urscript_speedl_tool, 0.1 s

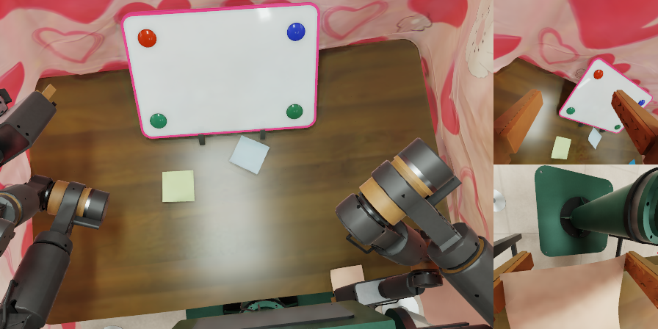R 237 1123 -112, -30 93 -19, -93 -33 -13, 70. L -351 760 244, 11 65 75, 82 -49 30, 53. Camera 1132, 0 98 17, 100 0 0

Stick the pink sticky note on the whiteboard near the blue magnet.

speedl(in_tool([0.007, 0.038, -0.114, 0.00, 0.00, 0.00]), a=5) # right
rq_move(37) # right
speedl(in_tool([0.000, 0.000, 0.000, 0.00, 0.00, 0.00]), a=5) # left
rq_move(71) # left
